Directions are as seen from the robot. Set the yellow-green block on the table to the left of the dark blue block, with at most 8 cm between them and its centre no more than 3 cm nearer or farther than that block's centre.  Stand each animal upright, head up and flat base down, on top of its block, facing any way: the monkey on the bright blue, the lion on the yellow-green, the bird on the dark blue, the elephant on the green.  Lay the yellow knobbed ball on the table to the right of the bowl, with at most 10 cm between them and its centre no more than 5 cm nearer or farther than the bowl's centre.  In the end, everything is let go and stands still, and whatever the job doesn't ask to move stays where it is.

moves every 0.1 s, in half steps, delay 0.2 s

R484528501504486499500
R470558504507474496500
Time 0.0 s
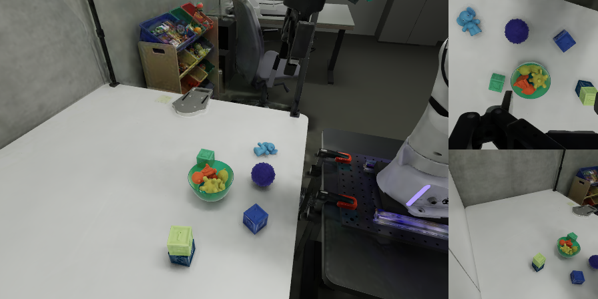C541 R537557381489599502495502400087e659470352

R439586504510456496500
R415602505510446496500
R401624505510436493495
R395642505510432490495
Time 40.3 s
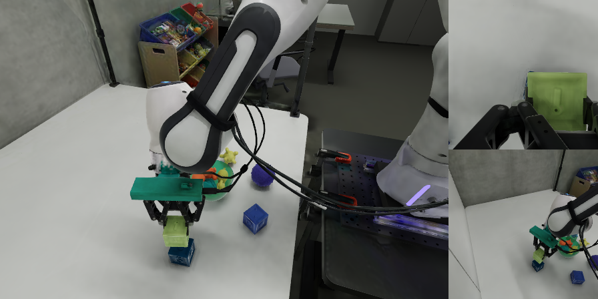C541 R475637329498595468400499502048e562496359

R504488504
R506488503
R504492501
R503496500
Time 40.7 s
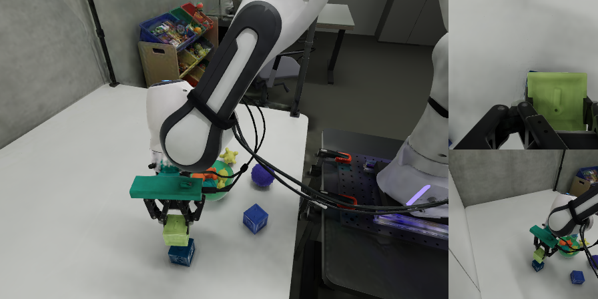C541 R475635329498595468400499505048e562495359

hold
hold
hold
hold
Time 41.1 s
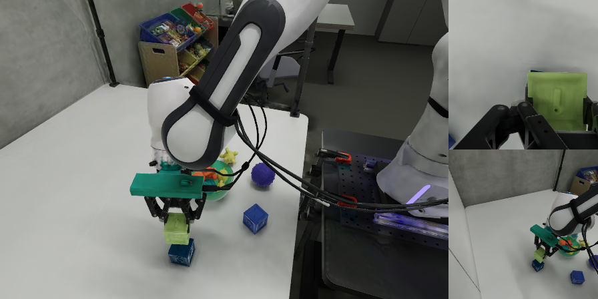C541 R476635329498595469400500505048e563494358

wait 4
R486514480501502501490
R470526462503506503490
R458542429503508503490
R447558404504510504490
R442570397503510506490
R442578399501510504490
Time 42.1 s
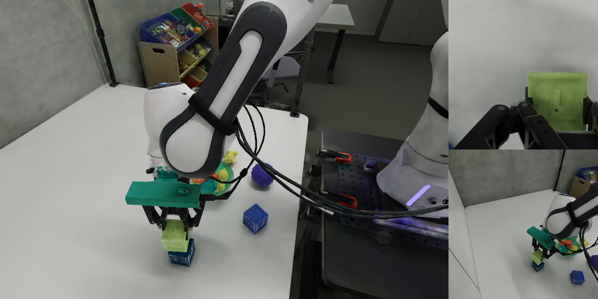C541 R474637321498595469400500508048e561497354

R448580425501508504490
R451582448501508504490
R458580472500504506490
R465580484499500507490
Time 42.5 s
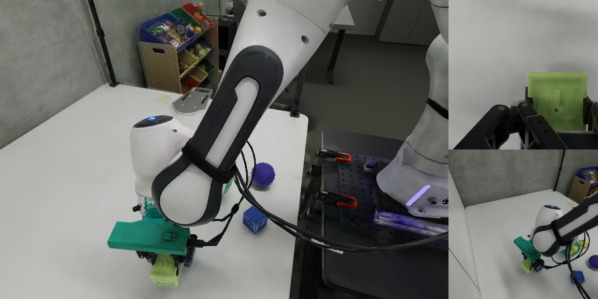C541 R471645308497595470401501511048e557504347

R470576493499500507490
R473572496499498507490
R475558494499498507490
R476546493499498507490
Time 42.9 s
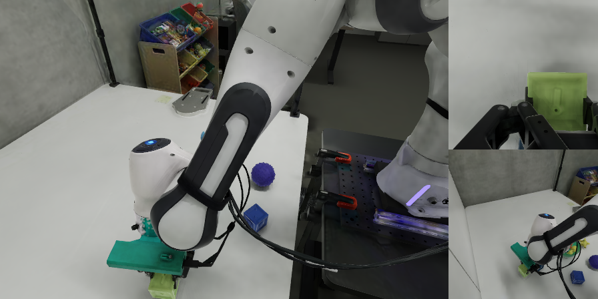C541 R469656306497596471401501512048e553513345

R477534491499496507490
R479528493499496507490
R486520494497498506490
R493516496497500503490
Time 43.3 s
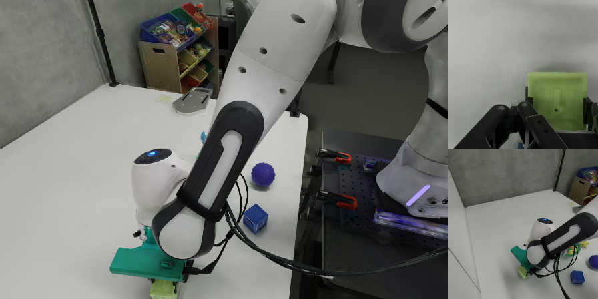C541 R468660306497596471401501512048e551517345

R493512496497500503526
R492510497497500503526
R490510496497500503526
R490510496497500503519
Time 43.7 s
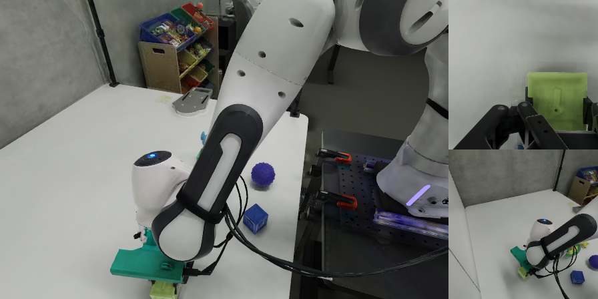C541 R468661305497596471401501512052e551518344

R490510496497500503509
R490510496
R492510497
R492508497
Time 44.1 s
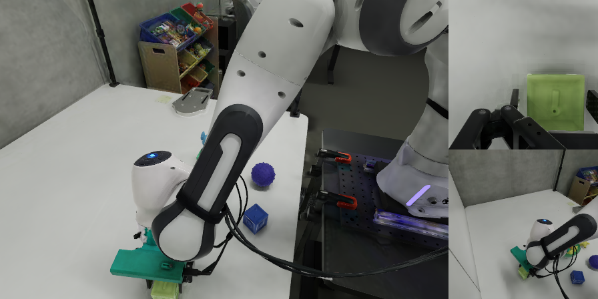C541 R468661305497596471401501512074e551518345

R494506497
R496502499
hold
hold
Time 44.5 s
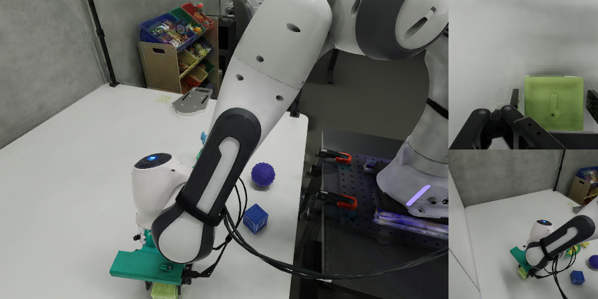C541 R468662305496595470401500513074e550519345

hold
hold
hold
hold
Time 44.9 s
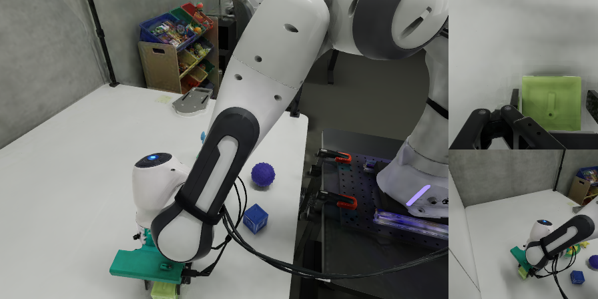C541 R467662305496595469401500512074e550519346

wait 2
R506478509
R508456514499498499500
R511434523
R515418530
R528420540499506493500
R539426548500514489500
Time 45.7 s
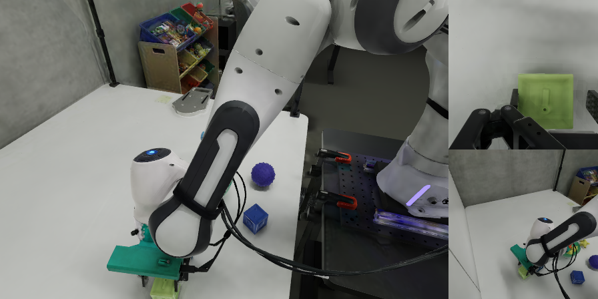C541 R465657307494595469401498512074e551516347

R548440574501522490500
R552448601503530492500
R566456632506538489494
R577458654504544487494
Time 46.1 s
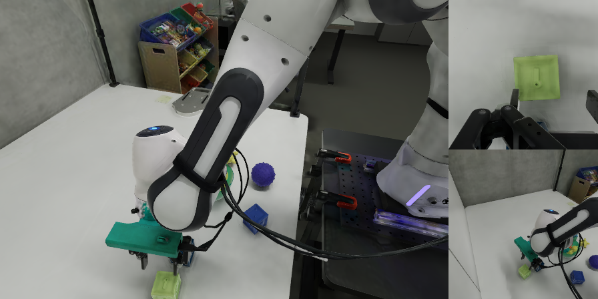C541 R466650313493595469402499518074e554509350

R587458664506548486494
R593454667506550486500
R596454664506550486495
R597452657503550486500
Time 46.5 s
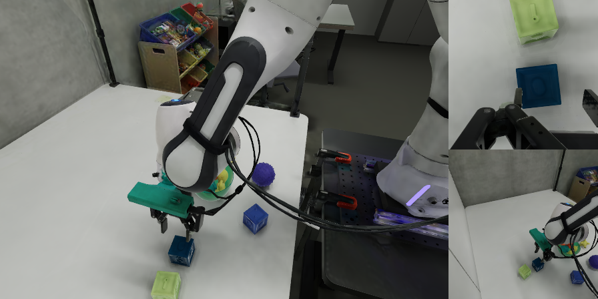C541 R475646339492596472408503539066e559500358

R600454652501550484494
R603456646500550483500
R599454645499550484494
R594454640497550486500
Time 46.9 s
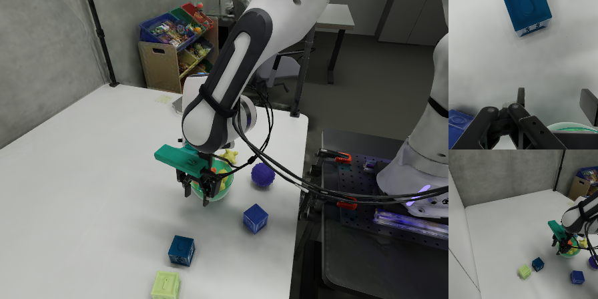C541 R486643364491597476419507559059e565492365

R584454628496546487500
R575454615497544489500
R562460588496536490500
R552464564494530491500
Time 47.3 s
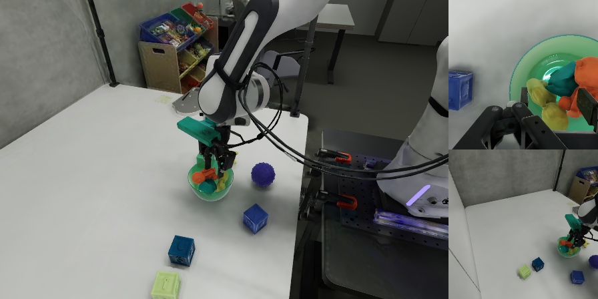C541 R497639387491597480434509575057e570487370

R534474531494518494500
R518480510497508497500
R510484496497504497500
R509484492
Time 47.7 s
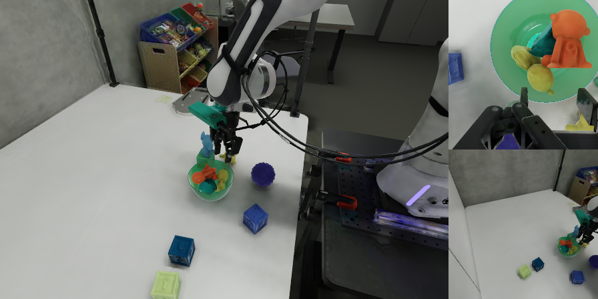C541 R501637396490598481441510580057e573485372

R509484492
R509484492
R509484492
R509484492
R510486490
R510488493
R508492497
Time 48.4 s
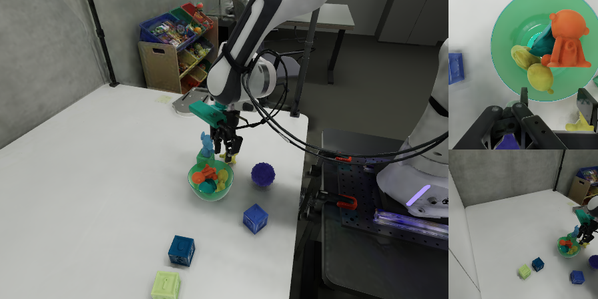C541 R502636396490598480441511580057e574484372

R506496500
hold
R501504501
R500504503
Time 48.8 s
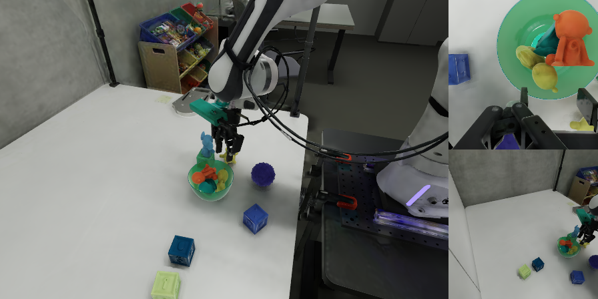C541 R503634395491597480443512581057e575483372

R499504501
R497504503
R497504503
R497504503
R497504503
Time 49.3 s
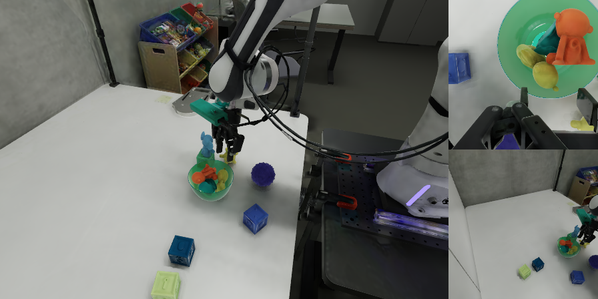C541 R503635395491598480442512581057e574484372

R497504503
R497504503
R490524501500498500500
R484546501499496499500
R480564500
R475578497501496499500
R476580493
R476578493
R476564493501498504500
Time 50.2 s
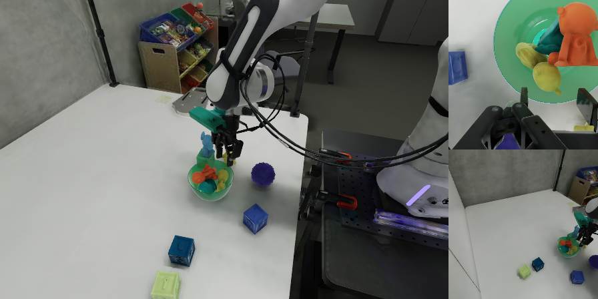C541 R503642395494598479442514580057e570488372

R477552494501498507500
R477538497500498508500
R480528500500498508500
R486518497499498507500
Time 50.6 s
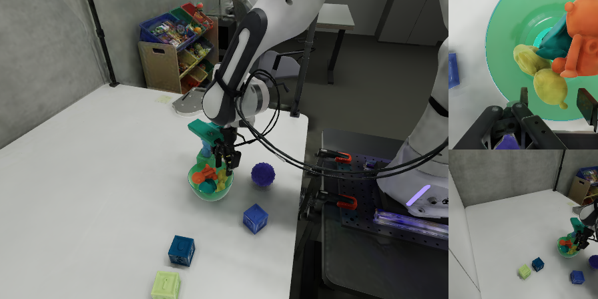C541 R502651393496598480442514580057e565494373

R493510493496498504500
R493506493497498506492
R492504494497498506492
R492504494497498506494
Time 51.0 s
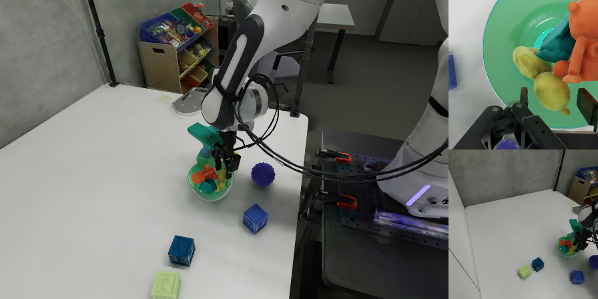C541 R502652393496598480442514580055e564495373

R493504496497498506500
R492504497497498506500
R492504497497498506500
R493504499
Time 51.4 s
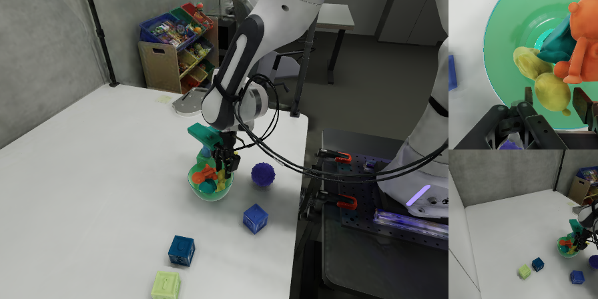C541 R502652392496598480441514580049e564495373

R493504501
R494504503
R494504503
R496502501501500501460
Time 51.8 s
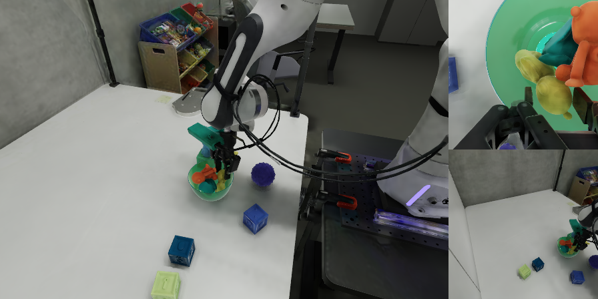C541 R501652392495597478441515579049e564495374

R499502501500500500460
R500500500500500500460
R500500500500500500464
R503500500500500500468
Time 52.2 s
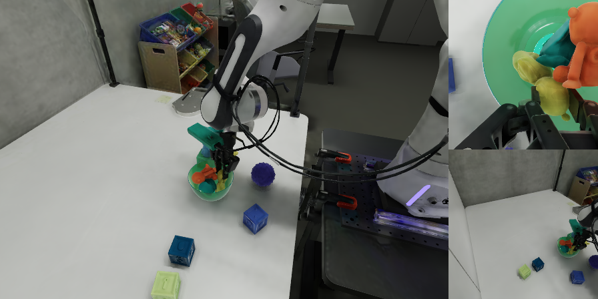C541 R501653392494597479440514579034e564496375

R503500500500500500468
R503500500500500500468
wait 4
R506488494500500497490
R511476492
R513462487
R516448484
R518428479
R521412476
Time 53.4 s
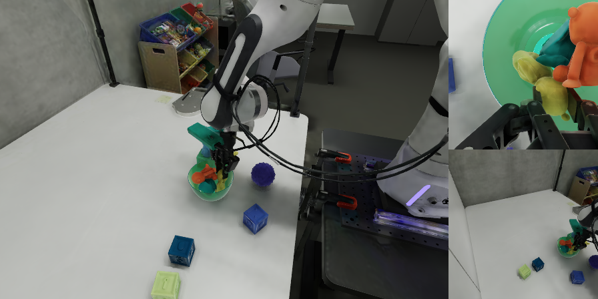C541 R501652392494597478440514579032e565494374

R526398472
R530388470499502493490
R534392469499502493490
R535398470499502493490
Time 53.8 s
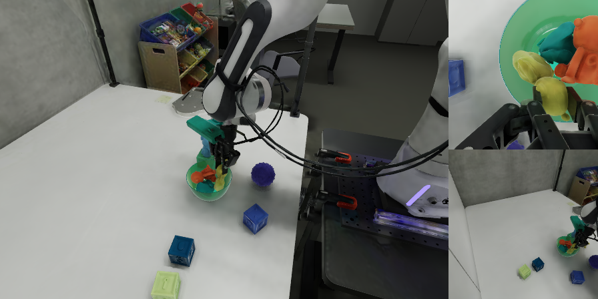C541 R500642390492597479439512579032e570488371

R530426479499504493490
R523454486499504493490
R521474490499504493490
R521484493499502493490
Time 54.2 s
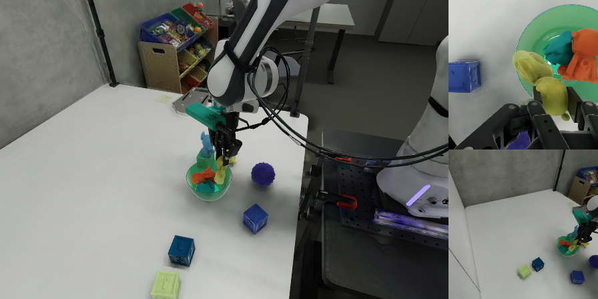C541 R501632387491597479439512579032e576482369

R521486493499502493490
R518484493499502493490
R516484493499502493490
R516484493500502494490
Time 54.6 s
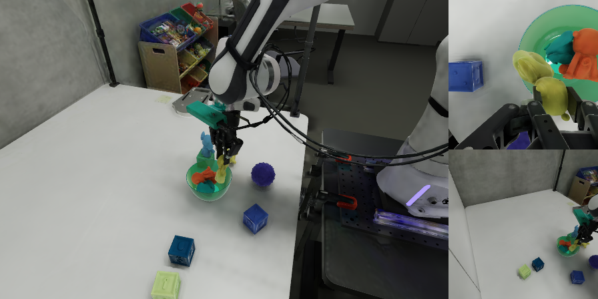C541 R502632387492597479440512579032e577481368

R513484493
R510486493
R506490494
R504496499
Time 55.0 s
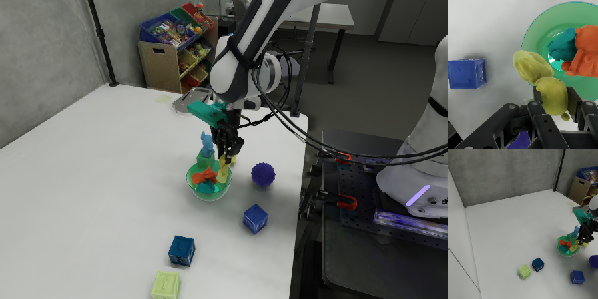C541 R503631387494598479440513579032e577480368

hold
hold
hold
R497502500
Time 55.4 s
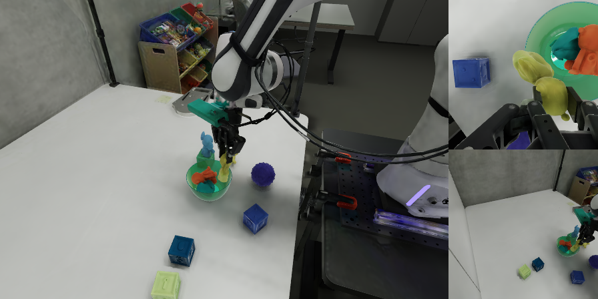C541 R504629386494598479441514579032e579479367

R496502501
R496502501
R496502501
R496502501
R496502501
R496502501
R484494484503484506490
R473488467508466511490
R461480435510446518490
R451474411511434523490
R432464392513422527490
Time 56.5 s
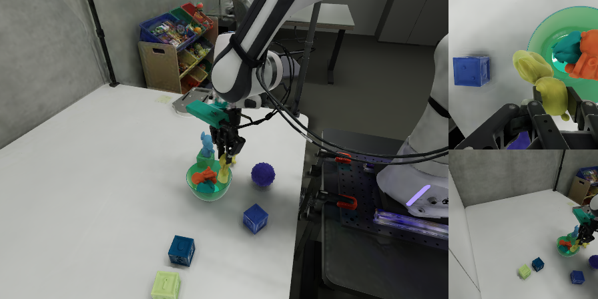C541 R502629383494598480431511572032e579479366

R420458385515414530490
R425470382515410530490
R438488381517410526490
R444496381515410524490
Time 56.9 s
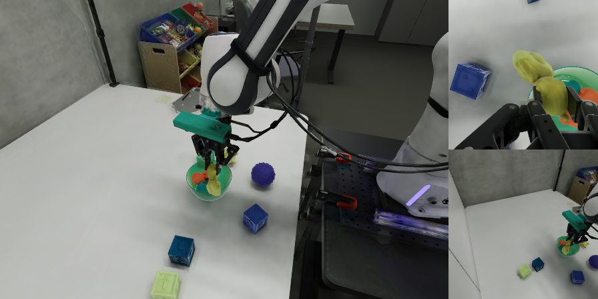C541 R492624365490598483408497539032e579479361

R442498382517410523490
R434500382518408524490
R430502381518408524490
R427508378518408524490
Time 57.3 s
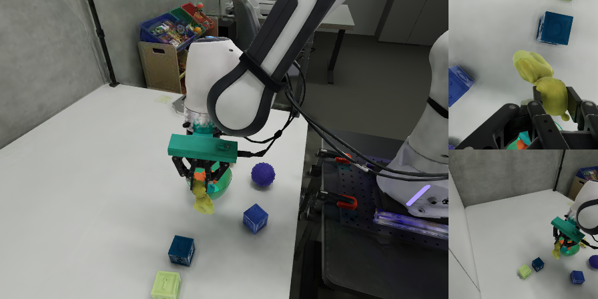C541 R486621349488598485401488500032e579479357

R425512377518408524490
R428522377518408521490
R433528375518408518490
R438534387517414514490
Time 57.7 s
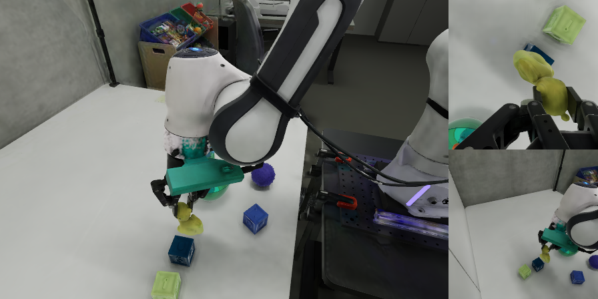C541 R478620330484598488413481454032e575482351

R442536394517422511490
R441538412514434514490
R441538423511446514490
R451548448506462511490
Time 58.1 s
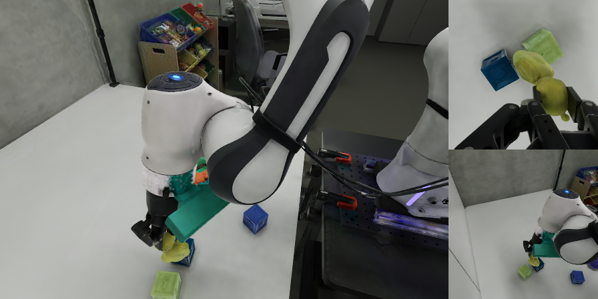C541 R471623312481598491444482419032e570488345

R459560467504472510490
R470570482501484507490
R477576489500490506490
R479566490500494506490
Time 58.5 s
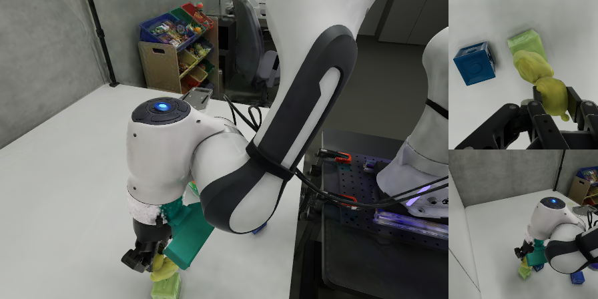C541 R467628307480598492456483412032e565493342

R480552491499496507490
R482538490499496507490
R483528491497496506490
R490520493499496501490
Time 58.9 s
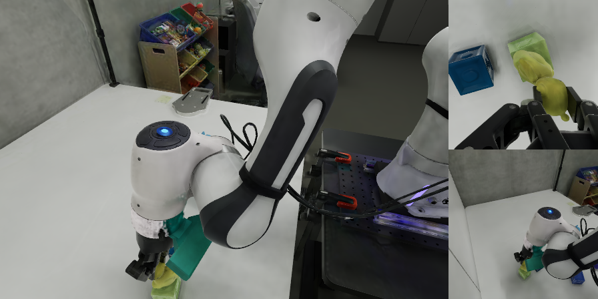C541 R466637306480598492457483411032e561499341

R496514496499498501490
R497510497
R497508497
R497508497
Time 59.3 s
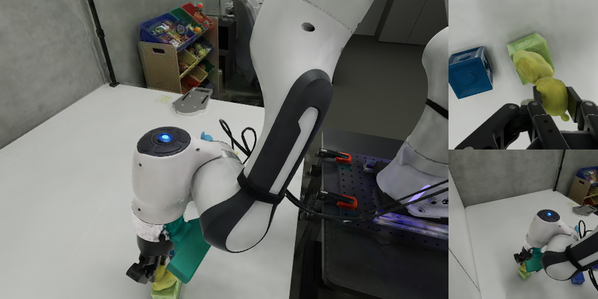C541 R466639306480598492457484411032e561500341

R499508496
R497508494
R497508494
R496506496
R496504496
R496502496
R497500497
R497498497
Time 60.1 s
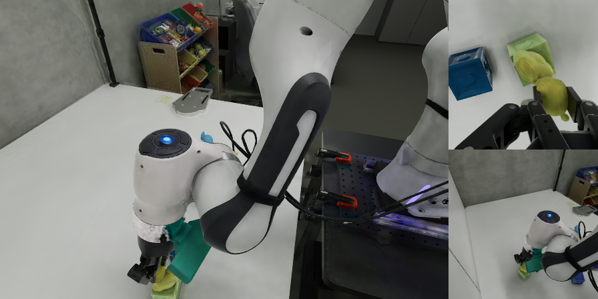C541 R466640306480597491458483411031e560501341

hold
hold
hold
hold
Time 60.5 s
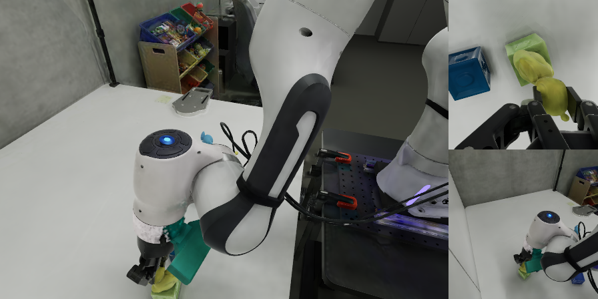C541 R466639306479597491458482411031e560501341

hold
R501502501501500499526
R501502501501500499526
R500500500501500499526
R501500499500500497518
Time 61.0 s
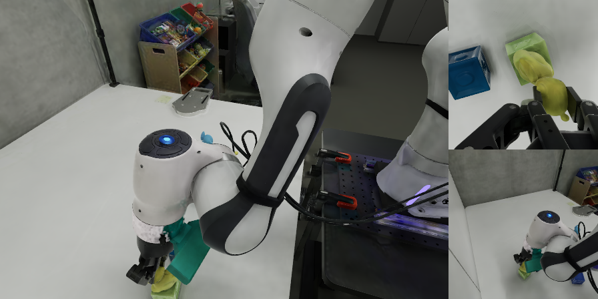C541 R466639306479597491458482411035e560501341

R503500500500500497508
hold
R504502501
hold
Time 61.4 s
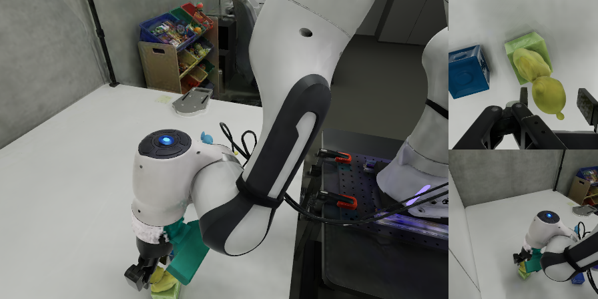C541 R465639306479597491458482411057e560501340

hold
hold
hold
hold
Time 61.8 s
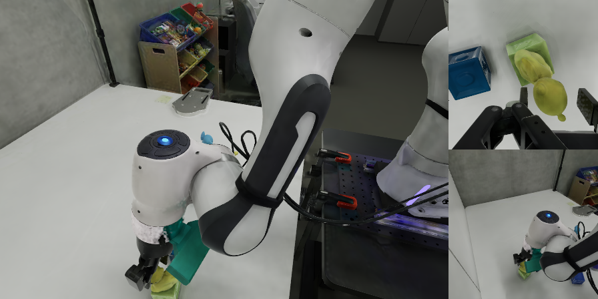C541 R466640306480598491458483411057e560501340

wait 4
R507478501
R516456504
R521436507
R527420510
R534426520500502497500
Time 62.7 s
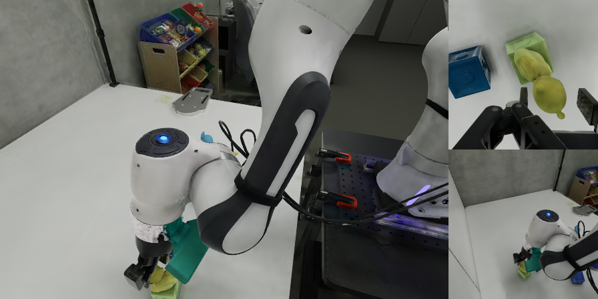C541 R465637306480597491458483411057e561500341

R540436528499504496500
R537454551496506499500
R532468567494510500500
R536486599493514499507
